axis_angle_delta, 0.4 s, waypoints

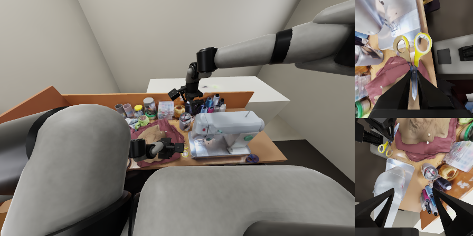R 473 -7 327, 1 0 -100, 92 39 1, 88. L 325 78 120, 24 -53 -81, -94 9 -34, 15. Base. Camera 63 62 653, 70 -1 -72, -1 -100 0

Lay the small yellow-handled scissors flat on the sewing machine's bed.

right position: 0.0 0.0 0.0; gripper: 9.0
left position: -1.0 -4.7 -0.5; rotation: 0.02 -0.73 0.68 3.3; gripper: 0.0
base: 0.0 0.0 0.0
